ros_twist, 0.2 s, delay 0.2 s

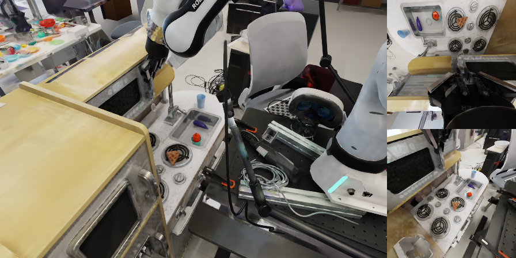R 637 11 358, 38 1 -93, -2 100 0, 21. Camera 186 539 769, 34 -64 -69, -88 -47 0

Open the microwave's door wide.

twist: {linear: {x: -0.153, y: 0.041, z: 0.000}, angular: {x: 0.02, y: 0.19, z: -0.52}}
gripper: {position: 0.000}
